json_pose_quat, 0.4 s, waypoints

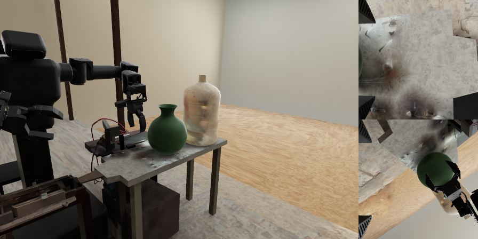R 395 10 318, 14 92 -37, 58 22 78, 108. L 300 415 184, 0 9 -100, -100 8 0, 108. Camera 1243 -222 571, -67 69 -27, 72 70 2
{"right": {"position": [0.395, 0.010, 0.318], "rotation": [0.115, -0.293, -0.774, -0.549], "gripper": 0.108}, "left": {"position": [0.300, 0.415, 0.184], "rotation": [0.031, -0.676, 0.736, 0.030], "gripper": 0.108}}

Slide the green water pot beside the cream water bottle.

{"done": true}
